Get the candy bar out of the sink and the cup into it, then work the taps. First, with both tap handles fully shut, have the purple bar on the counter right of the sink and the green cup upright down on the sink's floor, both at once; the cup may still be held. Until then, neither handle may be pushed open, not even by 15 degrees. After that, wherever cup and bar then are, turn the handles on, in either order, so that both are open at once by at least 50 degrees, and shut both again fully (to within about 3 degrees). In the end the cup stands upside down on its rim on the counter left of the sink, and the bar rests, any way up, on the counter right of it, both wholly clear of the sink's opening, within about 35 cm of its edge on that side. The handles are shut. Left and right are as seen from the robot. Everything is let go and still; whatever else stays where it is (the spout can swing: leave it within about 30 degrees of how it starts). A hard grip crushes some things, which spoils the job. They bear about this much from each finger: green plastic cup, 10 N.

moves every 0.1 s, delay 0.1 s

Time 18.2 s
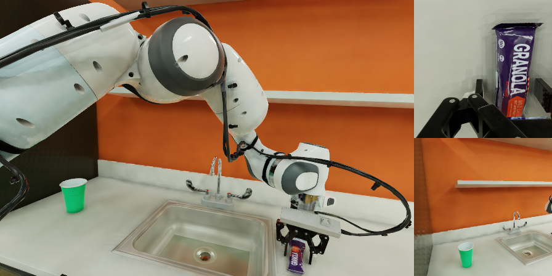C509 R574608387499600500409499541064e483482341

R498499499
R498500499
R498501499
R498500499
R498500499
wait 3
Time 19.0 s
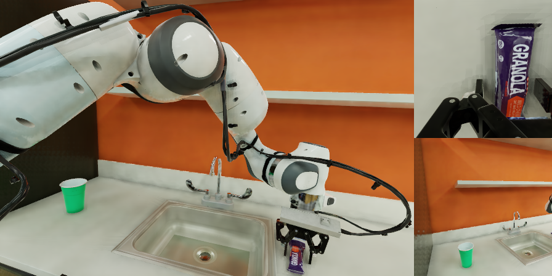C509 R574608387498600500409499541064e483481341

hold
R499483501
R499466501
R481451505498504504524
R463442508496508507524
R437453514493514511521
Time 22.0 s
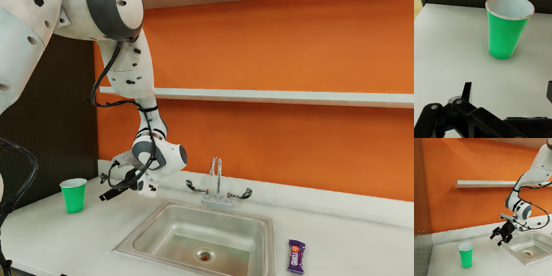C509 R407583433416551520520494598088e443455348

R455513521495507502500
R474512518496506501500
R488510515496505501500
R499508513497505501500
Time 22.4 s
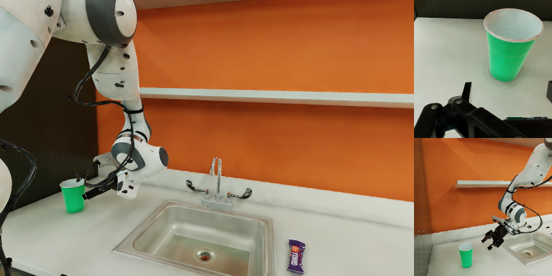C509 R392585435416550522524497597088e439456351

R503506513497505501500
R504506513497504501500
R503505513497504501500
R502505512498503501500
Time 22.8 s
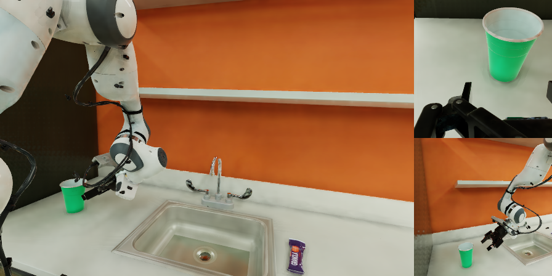C509 R392585436417550523525498597088e439456351

R501504510498502501500
R500503506
R500501503
hold
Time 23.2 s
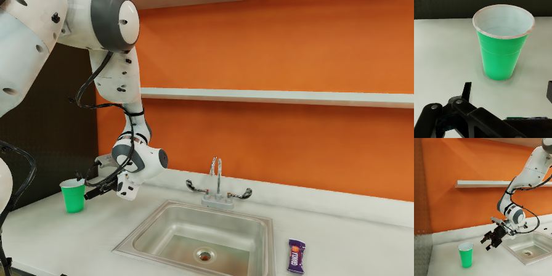C509 R393587439417550524528500596088e440458353

hold
R500498498
R500498498
R500498498
R500499498
R500499498
R500499498
R501499498
R487503503
R474506509
R461510514
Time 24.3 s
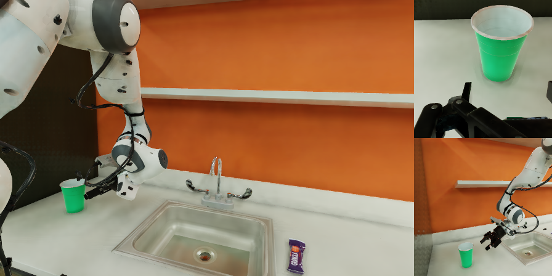C509 R391587439417550523527500596088e439459354

R453515518
R452518519
R455519518
R464517516
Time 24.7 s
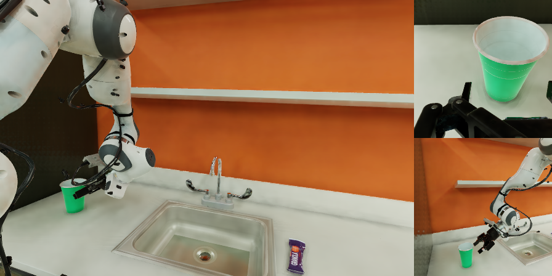C509 R377589442417551522526500597088e436461357

R472514514
R477511513
R479510512
R484508510
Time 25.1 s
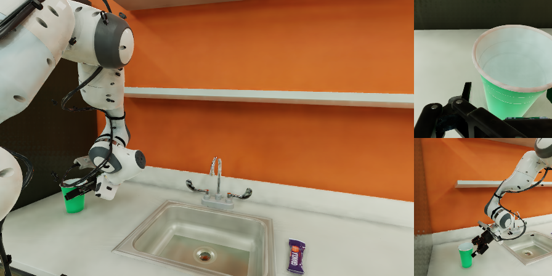C509 R370591444417551522526501597088e434463360

R489507508
R494507506
R496506506
R498506504
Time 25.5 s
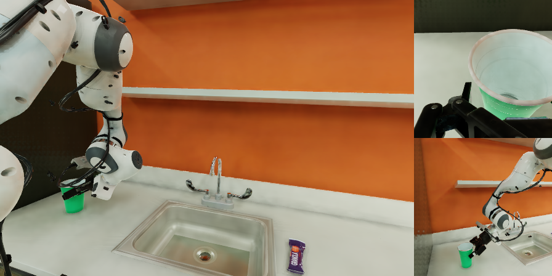C509 R367592446417551523527501596088e433464361

R498505503
R500503501
hold
hold
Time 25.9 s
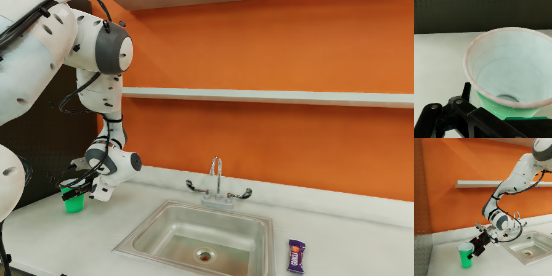C509 R367593447417550523528502596088e432466362

hold
hold
hold
hold
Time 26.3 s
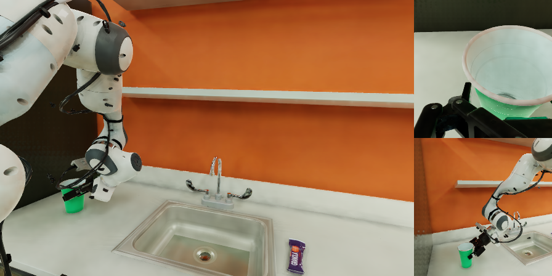C509 R367593447417550524528501596088e432466362

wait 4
R500499499500500500493
R500498499500500500493
R499494499500500500495
R498489499
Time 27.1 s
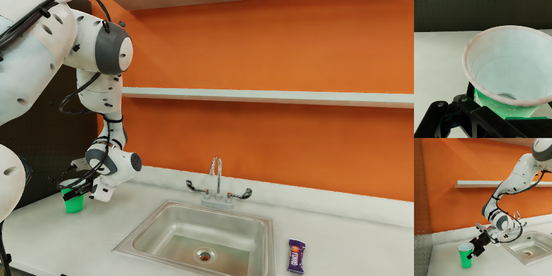C509 R367593447417550524528500596080e432465362

R497484499
R497481499
R498473497
R500467494
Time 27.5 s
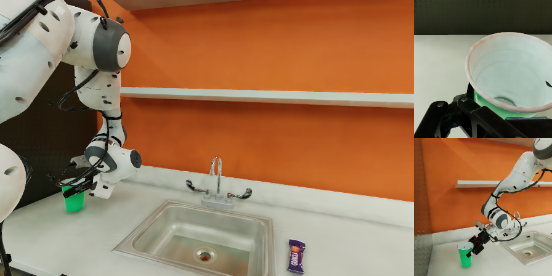C509 R366590448417550524527498596080e431464361

R507465491
R512466488497500501500
R512475486497500501500
R510486486497499501500
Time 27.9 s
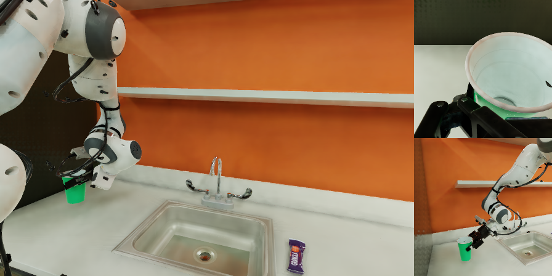C509 R367581449418550526529497596080e430459357

R506494487496499501500
R503498488496498502500
R502499489496498502500
R502499491496498501500
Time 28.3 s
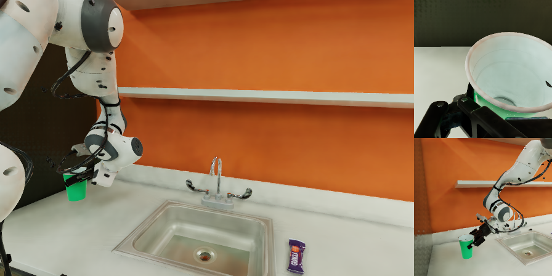C509 R369579448418550526529497596080e430457354

R503499493497499501500
R502498496
R500498497
R499498498
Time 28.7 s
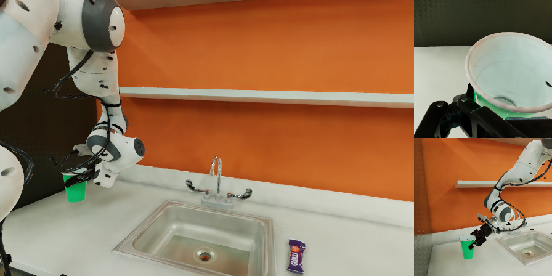C509 R370579446417550524528500596080e431457354

R498499499
R498499500
hold
hold
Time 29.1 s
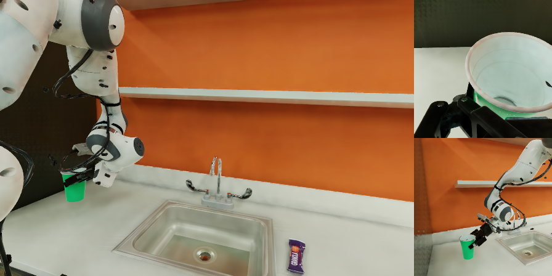C509 R369578446416550524527500596080e431456353

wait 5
R516501497
R533502492
R556501486
R572499481
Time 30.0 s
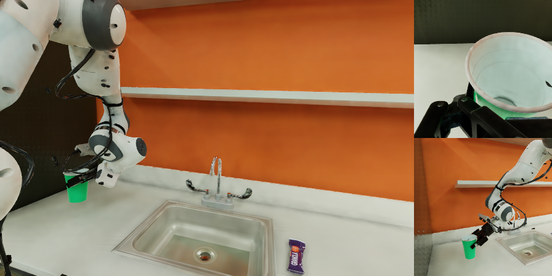C509 R374579445417551524528501596080e433456353

R581497478
R582497477
R579497476
R577497477
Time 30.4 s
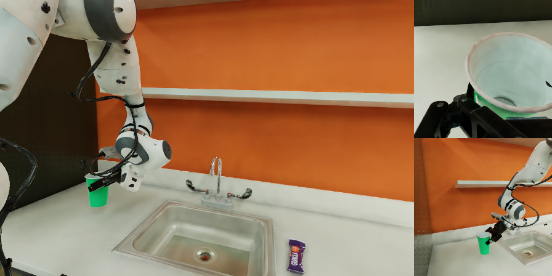C509 R399580439417551524529502596080e440454349

R575497477503498500500
R575497478503498500500
R576497480503498501500
R577497483503498501500
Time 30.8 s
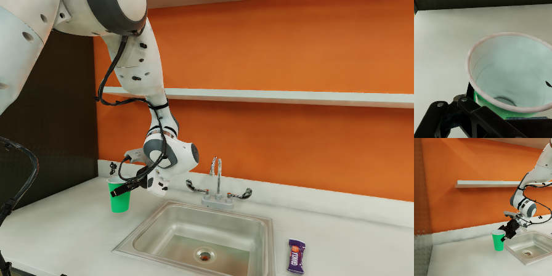C509 R423580431418551524529503596080e447454345

R579498486503498501500
R580501487503498501500
R580504488503498501500
R580508488503497502500
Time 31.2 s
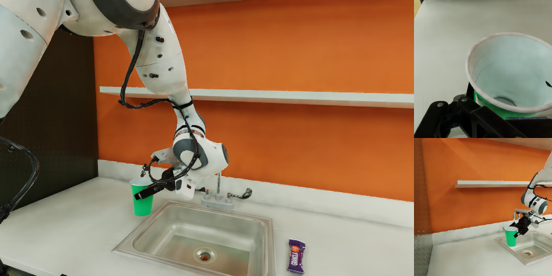C509 R450578423418552525530502595080e456456342

R575521490503497502500
R570533492503497502500
R551551497503496502500
R535564501503496502500
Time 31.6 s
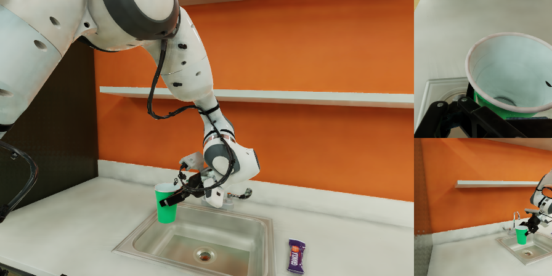C509 R469582418418552526531502595080e464461342

R518573506503496502500
R509577508503496501500
R506573509503496500500
R507567511503497499500
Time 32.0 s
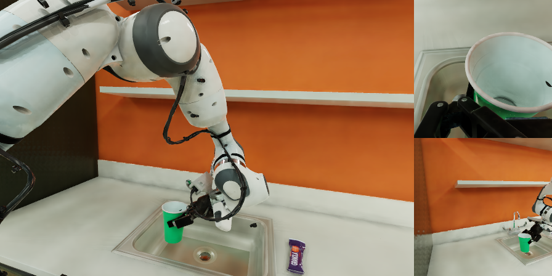C509 R474600416417550524530503595080e472474348

R507553512504498499500
R507542513504498498500
R506534513504499498500
R506530512504499498500
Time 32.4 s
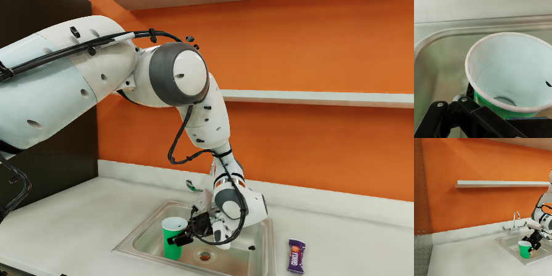C509 R474614416416549523528504596080e476485352

R505523511504499498500
R505518510504499498500
R505514510504500498500
R505511510503500498500
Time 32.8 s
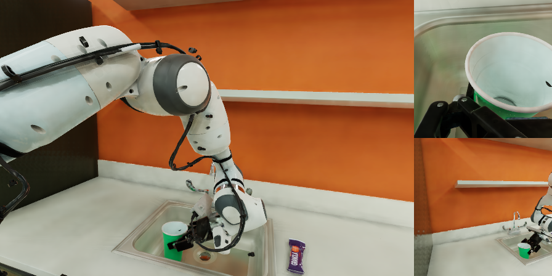C509 R475618417416549522528504596080e477488353

R505510509503500498500
R503509508503500499500
R501507506
R500505504
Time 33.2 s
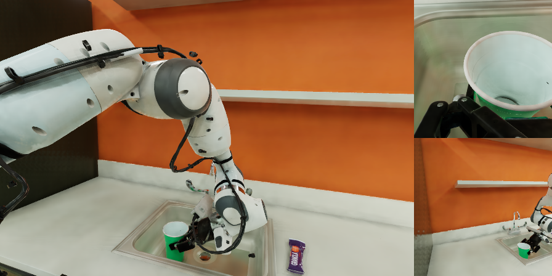C509 R476620419417550523527501596080e478490354

R500502502
hold
hold
R500498499
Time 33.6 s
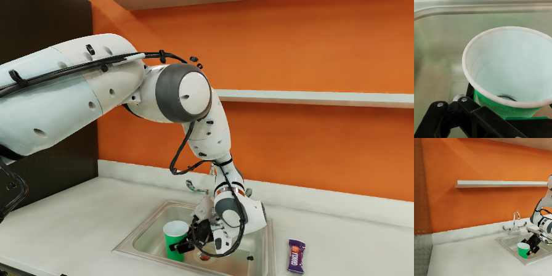C509 R476621420417550524528500596080e478492354

R500498498
R500498498
R500498498
R500498498
R499498499
R499498499
R499498499
R499498499
R499498499
R499492499
R498487499
R497481499
R496476498
